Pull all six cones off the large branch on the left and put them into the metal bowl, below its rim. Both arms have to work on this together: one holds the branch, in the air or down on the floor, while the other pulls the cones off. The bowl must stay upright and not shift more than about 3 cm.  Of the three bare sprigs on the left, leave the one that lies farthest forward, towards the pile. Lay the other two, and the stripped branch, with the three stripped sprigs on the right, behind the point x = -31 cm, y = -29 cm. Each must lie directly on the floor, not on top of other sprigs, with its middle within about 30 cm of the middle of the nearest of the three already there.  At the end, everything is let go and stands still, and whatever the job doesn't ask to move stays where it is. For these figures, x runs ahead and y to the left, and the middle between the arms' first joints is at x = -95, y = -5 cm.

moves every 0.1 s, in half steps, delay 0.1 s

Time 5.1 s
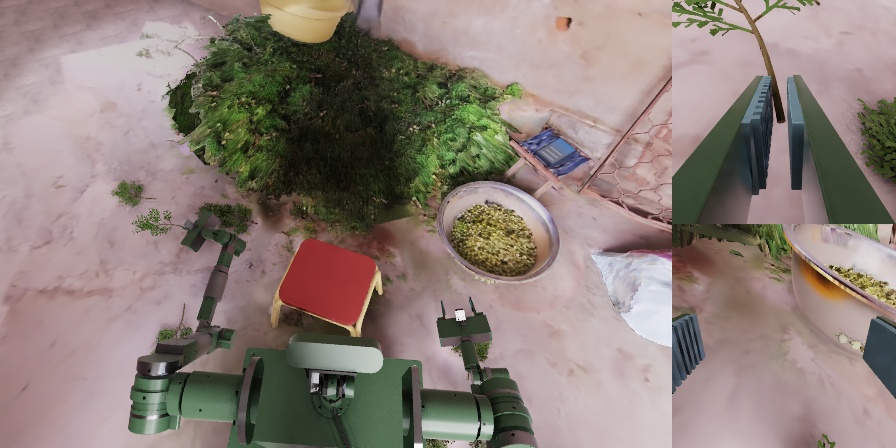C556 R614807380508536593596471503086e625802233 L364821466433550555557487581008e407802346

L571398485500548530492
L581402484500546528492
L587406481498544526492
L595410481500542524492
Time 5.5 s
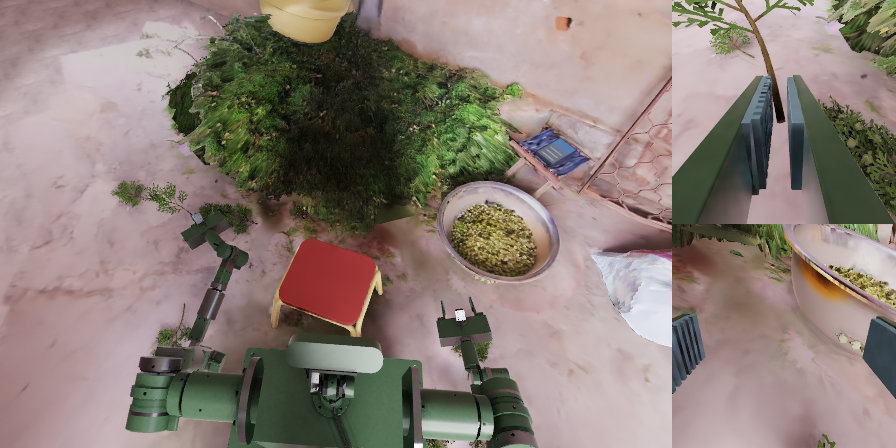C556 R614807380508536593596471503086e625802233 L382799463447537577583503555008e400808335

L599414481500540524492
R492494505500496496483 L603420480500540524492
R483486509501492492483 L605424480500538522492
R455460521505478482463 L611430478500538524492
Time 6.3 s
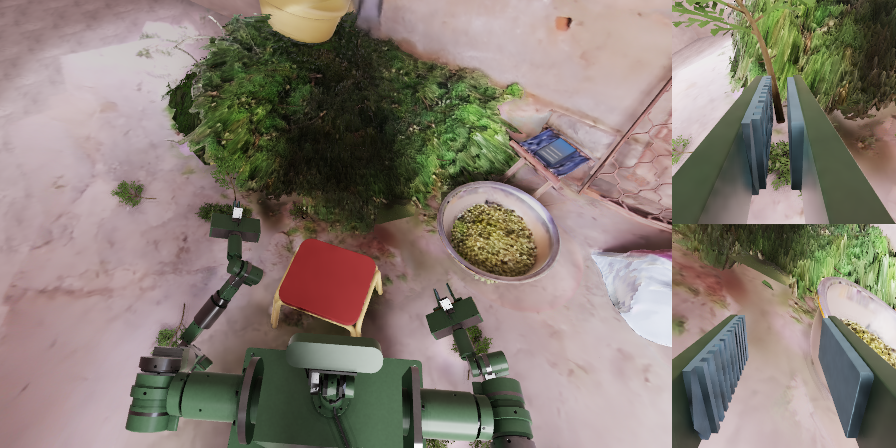C556 R597792388491533594582449526038e638804254 L428769454488526596593535502008e394805339

R404414555508468469500 L625454477500540524492
R400418558508468471500 L626462474500540522492
R396424560506470471500 L628466474500540524492
R394430560504472474500e440484687 L630472474500542526492
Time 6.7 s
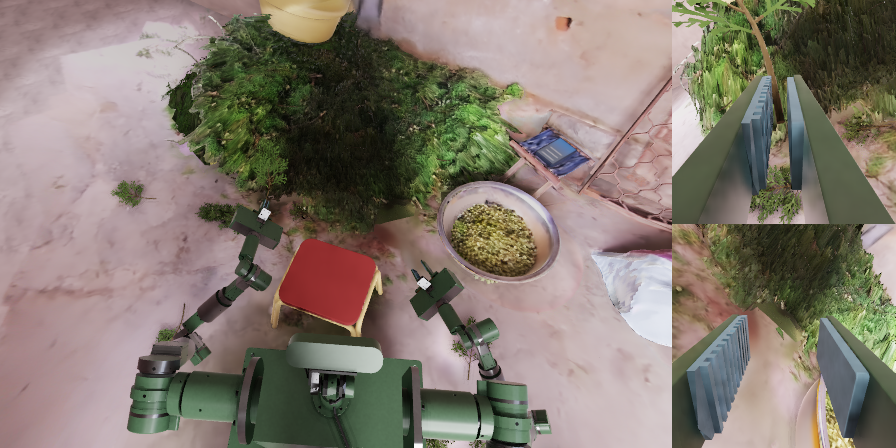C556 R576776399475534591559431542037e640807292 L455760448513526596581552475008e395799349

R390430560506472475500 L630476474500544526492
R388434559506474473500 L632482474500546526492
R386438557506474473500 L632486474500548528492
R388436557506476473500 L630488474500550530492
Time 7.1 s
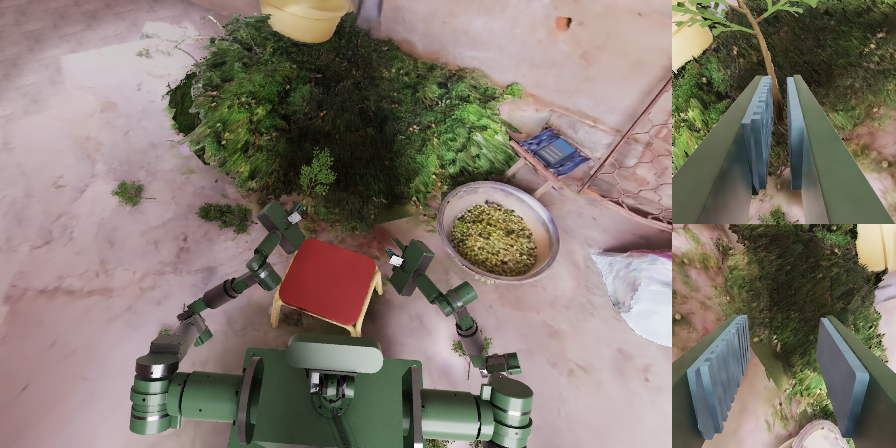C556 R549761414463538585530419550036e625798331 L487757441542534584551568448008e398788363

R392436560506476473500 L628490472498554532492e533436562
R410450563506480477500 L614486475498556532492e533428562
R429466564507484481500 L605482478498554530492
R457486545503492490500e456482525 L569482487500538522492
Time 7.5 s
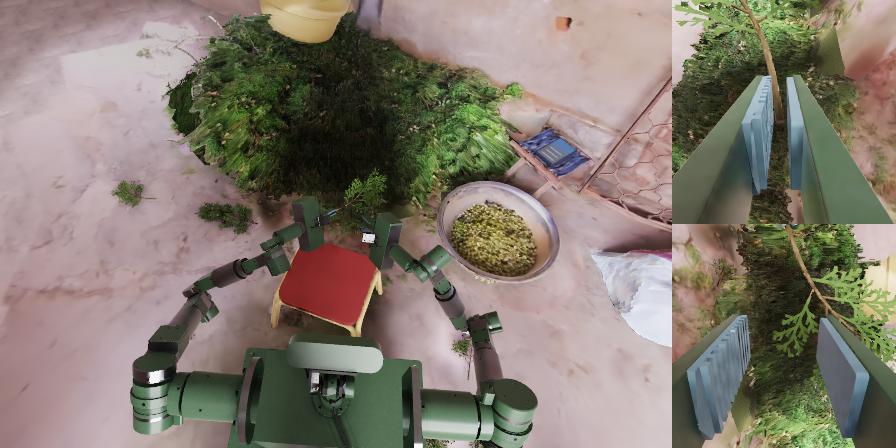C556 R532752426458542581509414550036e614786351 L510755436561547564512575435008e403776374

R480498526e462504503 L539484491501526514492
R489504511 L518492495501512508492e519492507
L502496500e518510495
hold
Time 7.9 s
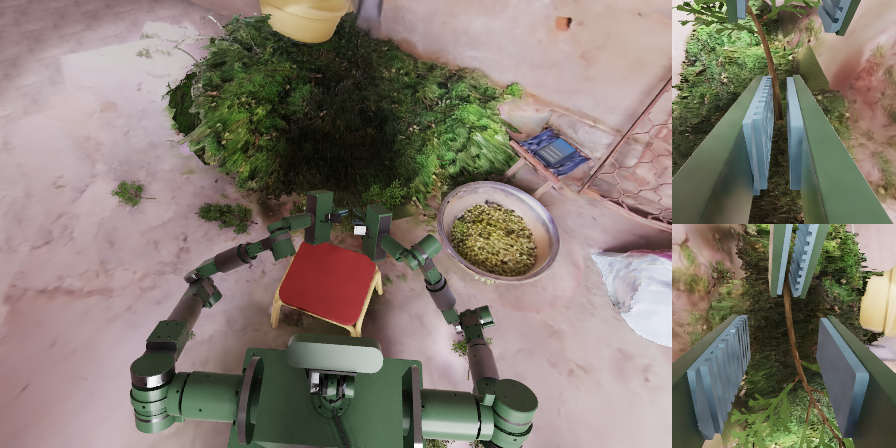C556 R527752430457543580506413549036e608784353 L518753435565553554494575434008e406766381

hold
hold
R497502508500498500494
R491506519500498500494
R490510527500500500494
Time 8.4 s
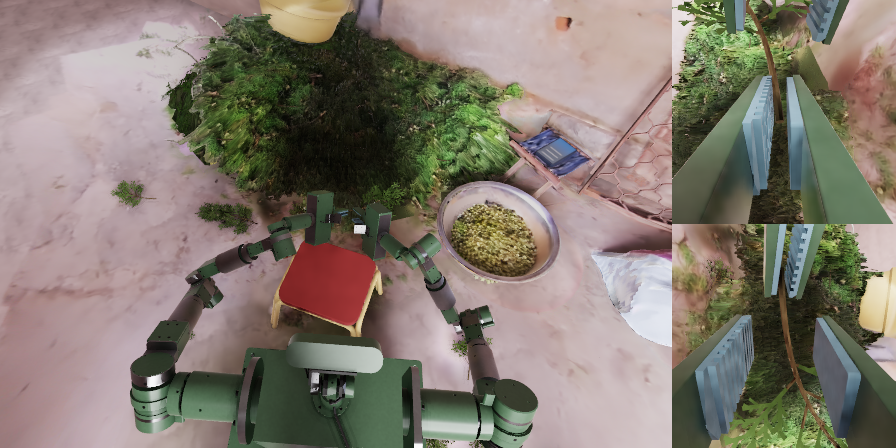C556 R526752432457543580506413549032e607785353 L518753435565553554494575434008e407767381

R488514531500500500495e475512492
R492512525500500500491e473516490
R493512517500500502493
R497506510500500500478
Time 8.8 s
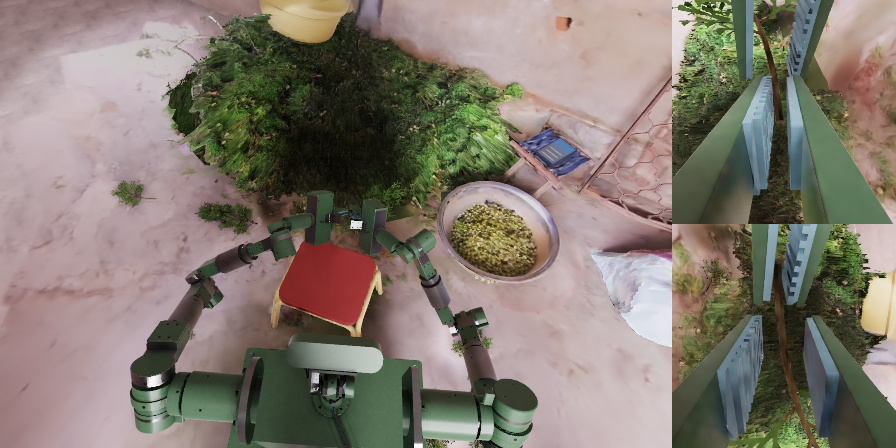C556 R524755437457542579505413549022e604786352 L518753435565553554494575434008e407767381

R500502502500500500479
R500500500500500500493
R500500500500500500494e490506497
R500500500500500500494e488506495
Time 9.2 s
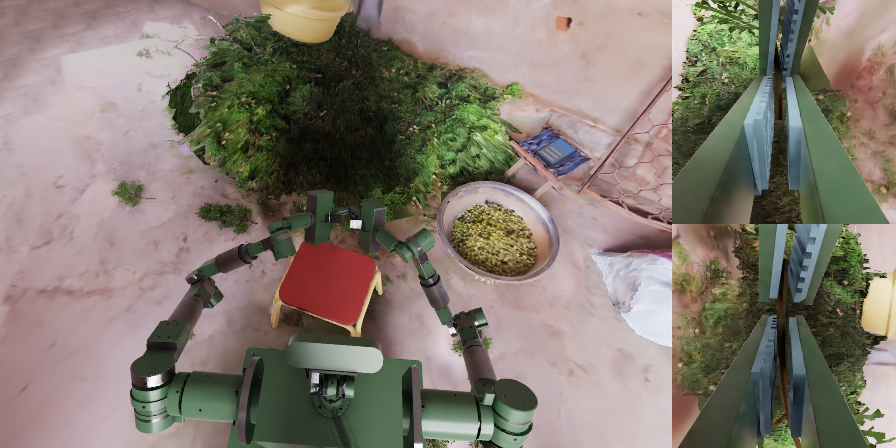C556 R524755438457543579505413549007e604786352 L518753435565552555494576435007e407767381

hold
hold
hold
L500500500500500500514
L500500500500500500514
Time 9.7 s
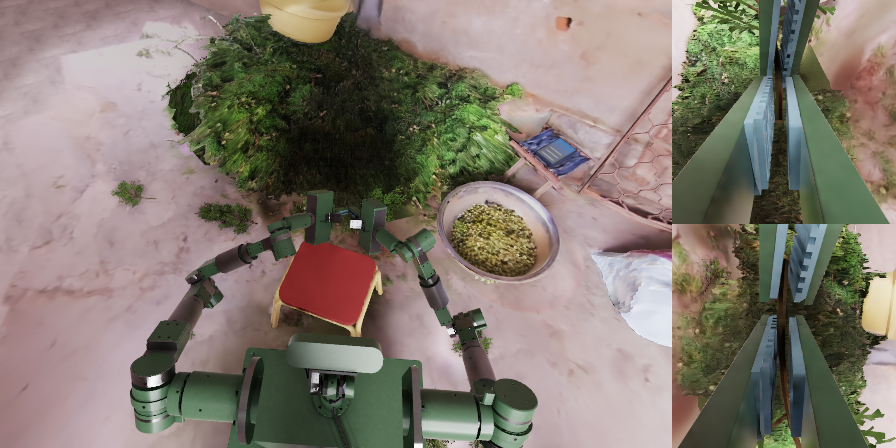C556 R524755438457542579505413549007e603787352 L518753435565552555494575435015e407767381

L500500500500500500505
hold
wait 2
L494494494500500500509
L487490489500500500509
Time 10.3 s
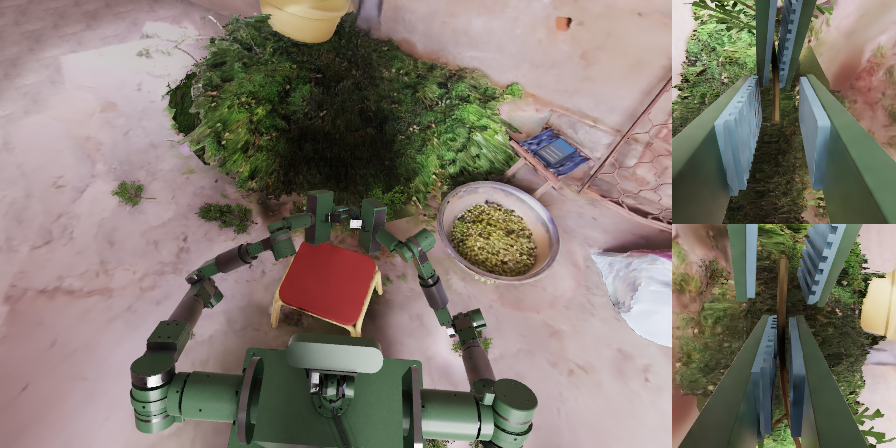C556 R524755438457542580505413549007e603787352 L518753435566552554494575435023e406767381

R519504493490506503494 L464480473496498500513
R541506487482512505494 L443470458490494503510e490494503
R576522476469520510494e494504496 L418490450475484510517e497484508
R606540466455528513494e498502496 L400512445463474515515
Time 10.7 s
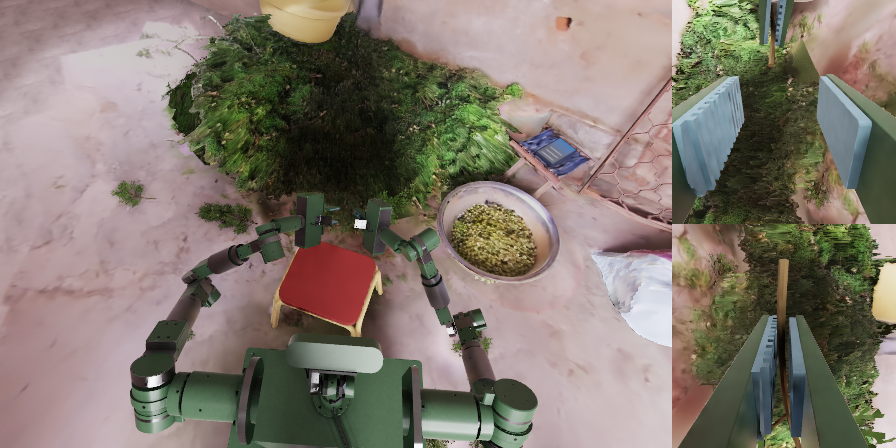C556 R531756436460549578511419557007e603787352 L508749427562558553495570429045e404766381

R608564466453530514494 L390534452461472515500
R604580468455528511494 L383554459459472513500
R598596471457528511494 L377562469459470509500
R590604471459528511494 L376562479458470507500
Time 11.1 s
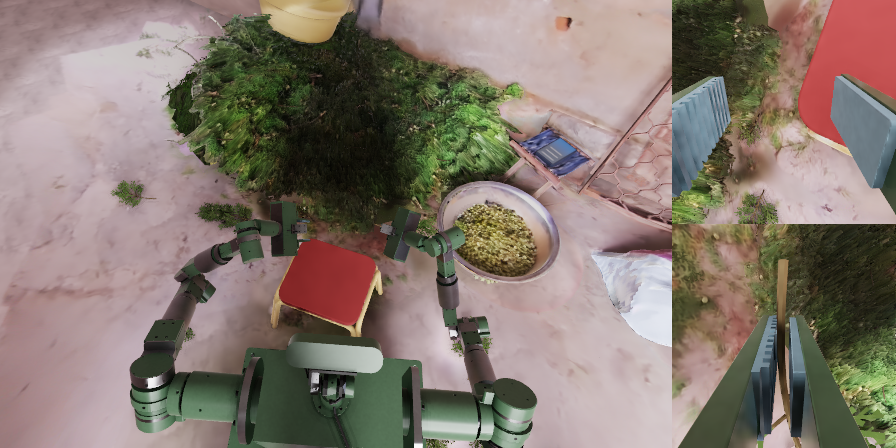C556 R554771429471571565533444576007e605789349 L484757417545578543507545411054e398764381

R584610470461526509494 L375562485460464503500
R578612468464524507494 L373558490462460497500
R574618464464522507494 L371556486465458495500
R569618461464522507494 L372556482469454494500e399520441
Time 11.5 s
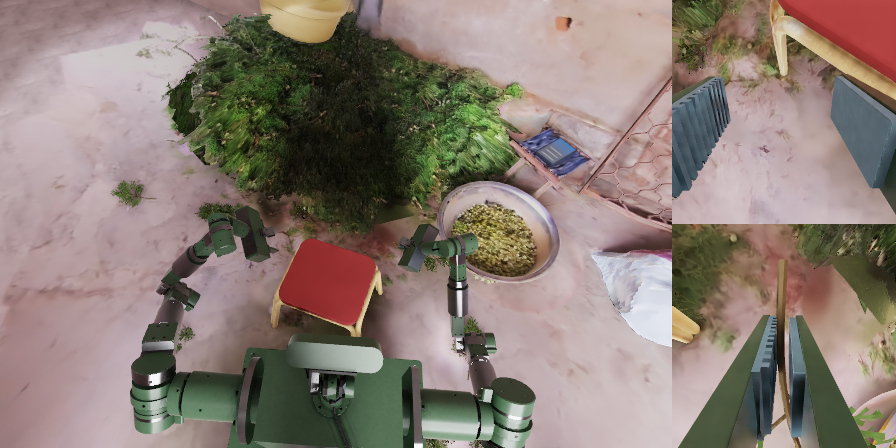C556 R571795422477585547551470581007e611796340 L456770414535589529534517407054e383770373

R561620459466524505494 L376560473475454494500e388520426
R555624462464524503494 L375560465479456494500
R540620471468518504494 L380566455484458495500
R524612478474516504494 L384570451488458497500
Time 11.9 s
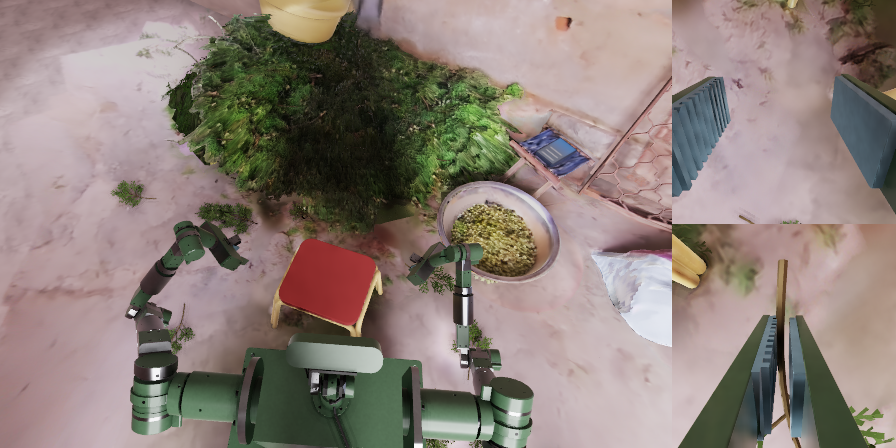C556 R585824413479595524566496575007e614802330 L426784406530592524567497426054e360777353

R513592487486510501494 L390574446490460499500e420530374
R504576496 L393578440490460501500e430528365
R500556498 L397580438492462503500
R500542496 L399582437492462503500
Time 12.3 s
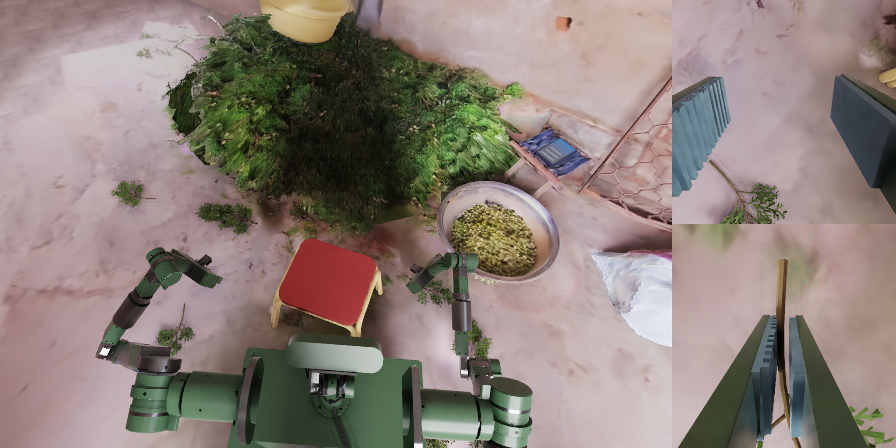C556 R586840412480596519569501572007e614805325 L406798396524594526584493446054e348783329

R500526498 L403586435490460505500
R500514500 L405590435490460507500
R500506500 L413590438489458509500
L419592442487454511500
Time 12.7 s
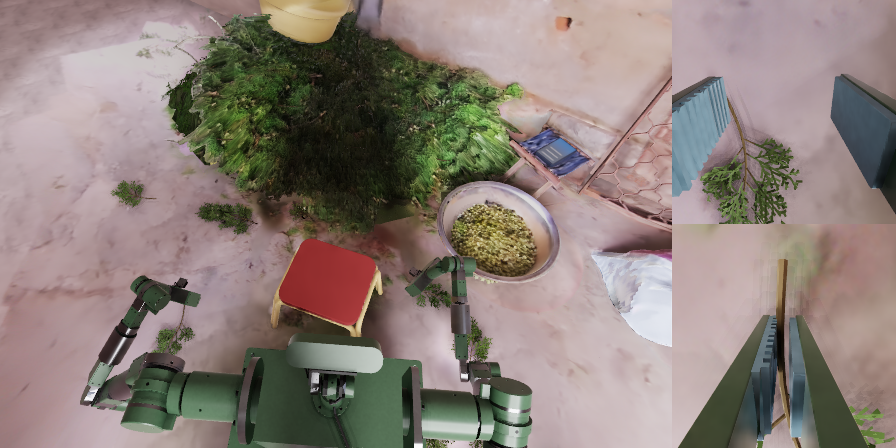C556 R586845412480596519570501572007e614806322 L382818381509596525598496479054e345790301

L443568462491464509500
L466546474492474507500
L485522489496488502500
L496504498
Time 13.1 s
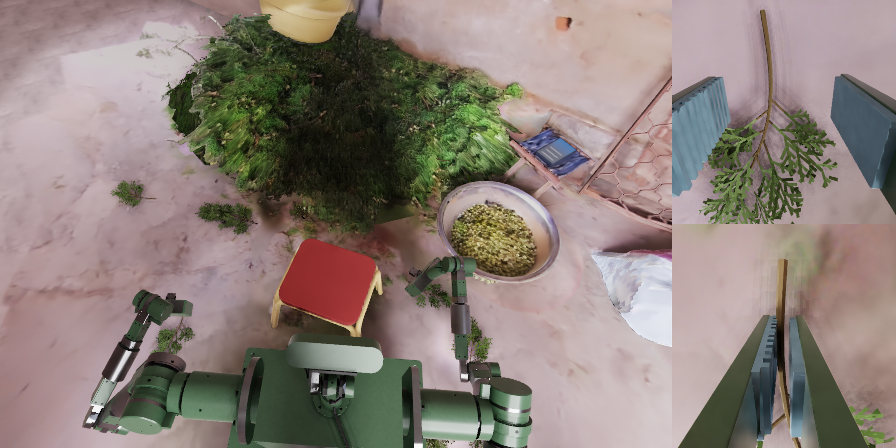C556 R586845412480596519570501572007e614807322 L374828376500598521600500499054e348793291

hold
hold
hold
R500500500498500500525 L498514502500498500494
